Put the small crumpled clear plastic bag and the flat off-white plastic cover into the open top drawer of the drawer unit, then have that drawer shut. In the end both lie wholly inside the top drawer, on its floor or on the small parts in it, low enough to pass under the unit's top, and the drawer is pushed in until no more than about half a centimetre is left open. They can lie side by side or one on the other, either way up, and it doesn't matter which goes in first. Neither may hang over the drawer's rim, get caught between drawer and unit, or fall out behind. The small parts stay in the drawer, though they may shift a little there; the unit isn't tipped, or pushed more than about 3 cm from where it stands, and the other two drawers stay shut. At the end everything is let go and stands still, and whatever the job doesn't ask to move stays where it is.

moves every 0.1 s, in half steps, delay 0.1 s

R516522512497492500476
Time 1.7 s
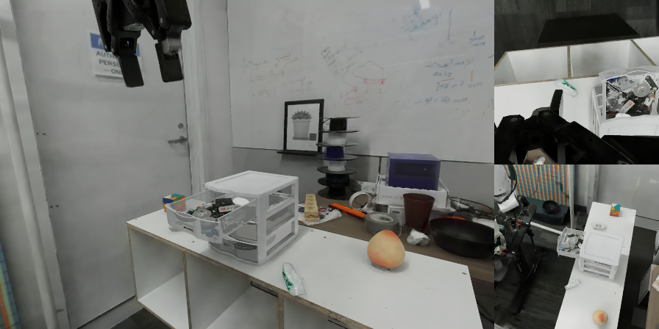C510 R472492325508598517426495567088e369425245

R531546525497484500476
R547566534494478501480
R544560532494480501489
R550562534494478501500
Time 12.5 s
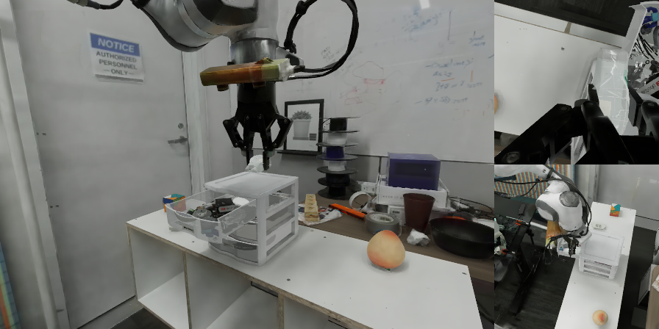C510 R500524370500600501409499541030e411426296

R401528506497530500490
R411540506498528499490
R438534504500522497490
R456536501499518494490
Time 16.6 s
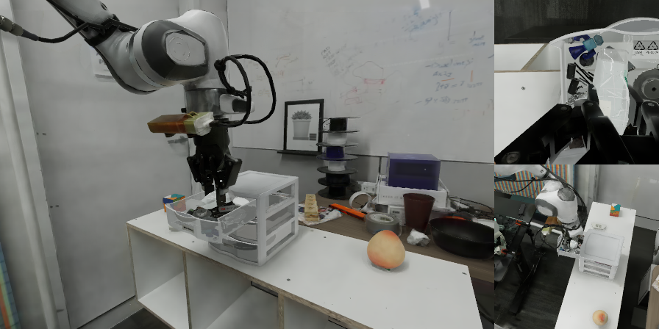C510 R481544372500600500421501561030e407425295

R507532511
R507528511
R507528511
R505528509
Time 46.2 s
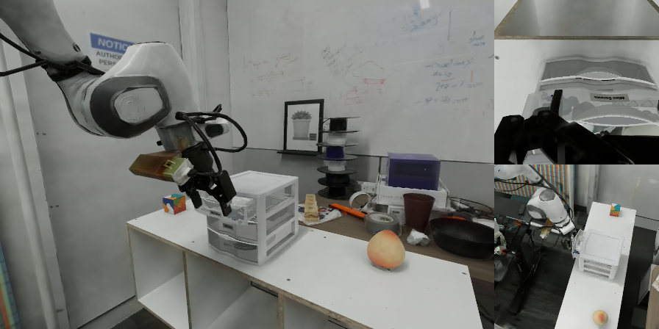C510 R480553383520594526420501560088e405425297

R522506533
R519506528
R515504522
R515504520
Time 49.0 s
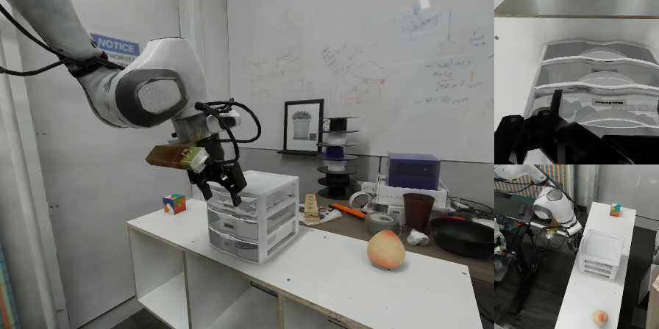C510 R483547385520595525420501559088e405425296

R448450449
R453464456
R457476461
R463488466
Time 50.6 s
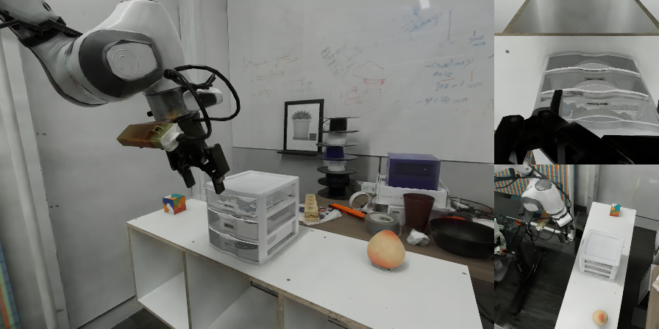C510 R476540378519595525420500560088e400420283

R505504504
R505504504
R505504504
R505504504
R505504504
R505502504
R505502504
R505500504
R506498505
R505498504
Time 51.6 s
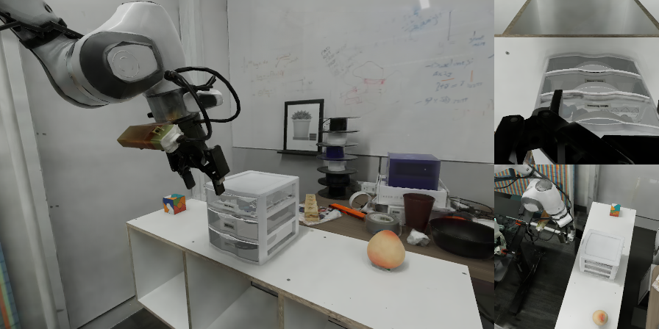C510 R476540378519595525420500560088e400421284

R503498502
hold
hold
hold
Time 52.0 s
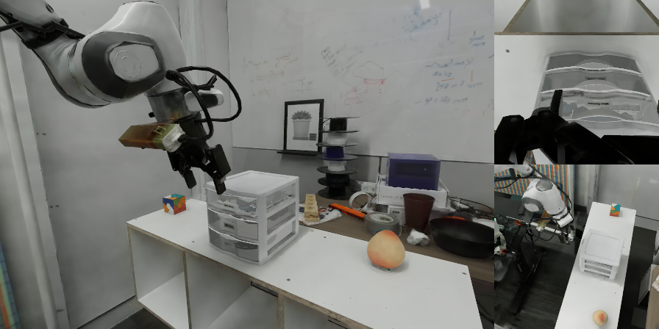C510 R476540378519595525420500560088e400421284

hold
hold
hold
hold
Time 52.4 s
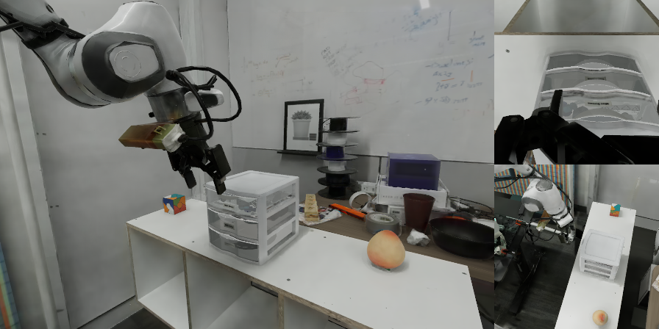C510 R476540378519595525420500560088e400421284

hold
hold
hold
hold
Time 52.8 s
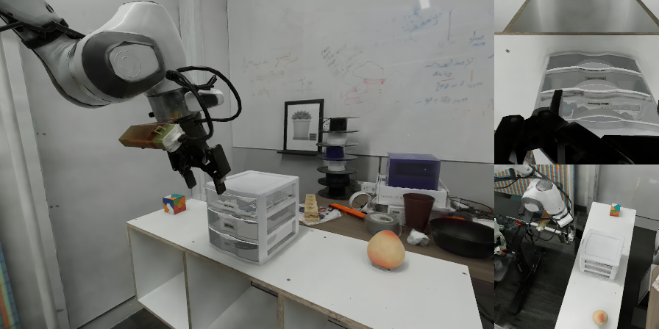C510 R476540378519595525420500560088e400421284

hold
hold
hold
hold
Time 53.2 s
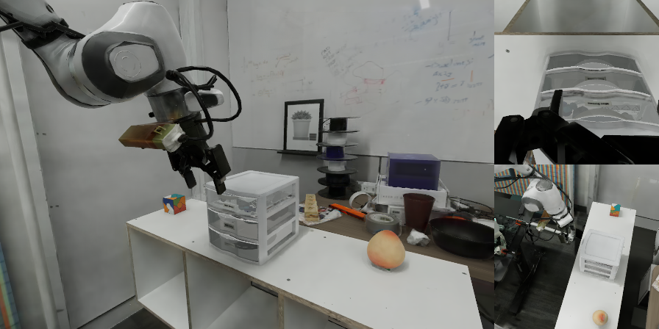C510 R476540378519595525420500560088e400421284

done
